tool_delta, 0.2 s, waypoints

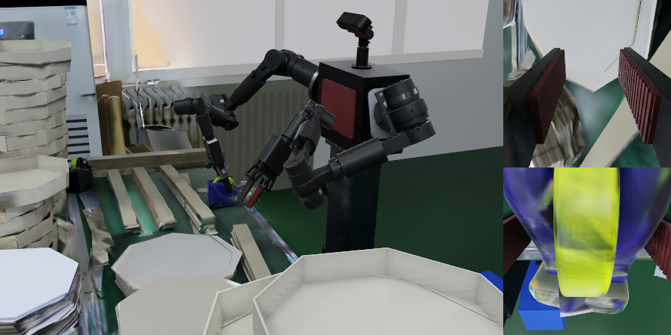R -101 846 2085, 26 96 10, -34 -1 94, 73. L -17 706 1634, -55 72 -43, 56 70 45, 38. Camera 920, 0 34 94, 100 0 0

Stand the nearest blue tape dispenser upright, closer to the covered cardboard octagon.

R501500503500500500459 L500500500500500500502
